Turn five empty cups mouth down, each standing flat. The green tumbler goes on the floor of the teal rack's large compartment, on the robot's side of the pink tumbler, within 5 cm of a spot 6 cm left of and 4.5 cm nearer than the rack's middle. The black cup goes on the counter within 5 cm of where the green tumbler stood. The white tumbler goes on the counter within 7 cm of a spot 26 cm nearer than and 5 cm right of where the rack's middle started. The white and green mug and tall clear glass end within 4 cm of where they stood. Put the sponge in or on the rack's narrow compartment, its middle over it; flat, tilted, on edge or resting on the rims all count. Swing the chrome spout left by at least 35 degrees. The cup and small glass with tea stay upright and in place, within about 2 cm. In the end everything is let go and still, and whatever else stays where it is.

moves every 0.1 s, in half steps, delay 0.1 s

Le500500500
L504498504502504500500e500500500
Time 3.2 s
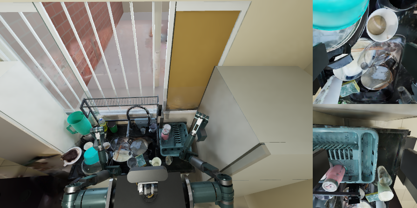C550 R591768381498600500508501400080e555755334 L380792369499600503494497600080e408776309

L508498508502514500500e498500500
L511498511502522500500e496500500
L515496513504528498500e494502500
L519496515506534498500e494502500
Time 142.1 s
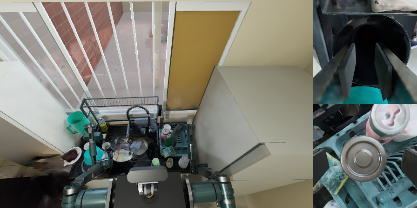C550 R537800399468593520550499586082e577779315 L354818389505600498600496506020e388770317

L502528498
L502518498
L502508498
L500506500
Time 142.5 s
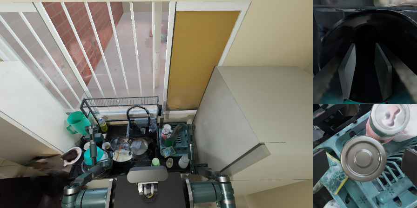C550 R537800399468593520550499586082e577779315 L355823388505600498600496506020e388771315

L500504500500500500540
L500500500500500500540e490502495
L500500498500500500520e490502495
L498502498500500500514
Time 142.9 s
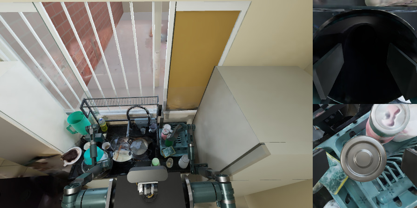C550 R537800399468593520550499586082e577779315 L356823388506600498600494505047e387771315

L498500500500498500514
L498500500500498500514
L498494500500500500514
L498486500500500500514
L496478500500500500514
L494472500500500500514
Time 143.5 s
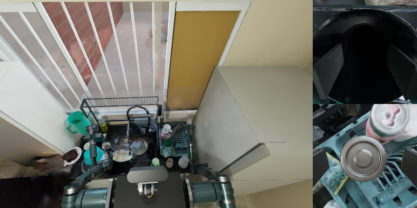C550 R537800399468593520550499586082e577779315 L356822388506600497600494506047e387771315

L494470502500500500514
L496472504500500500514
L496478502500498502514
L496478502502500500514
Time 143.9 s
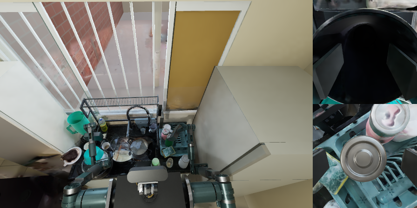C550 R537800399468593520550499586082e577779315 L355816388506600497600494506047e386769317

L496474502502500500514
L496472502500500500514
L498472502500500500514
L496472502500500500514
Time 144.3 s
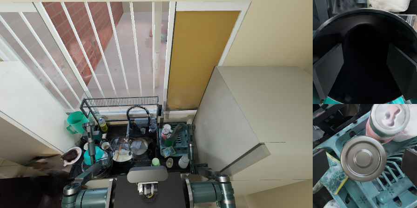C550 R537800399468593520550499586082e577779315 L354811388506600497600494506047e386768319

L498472502500500500514
L496474502500500502514
L498476502500500500514
L498474502502500500514
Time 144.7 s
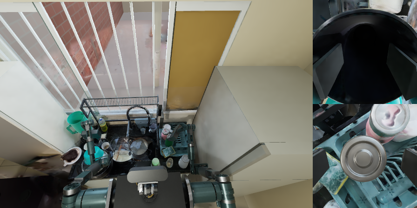C550 R537800399468593520550499586082e577779315 L354805388506600497600494507047e385766320

L496472502502500500514
L498472502500500500514
L498472502500500500514
L498472502500500500514
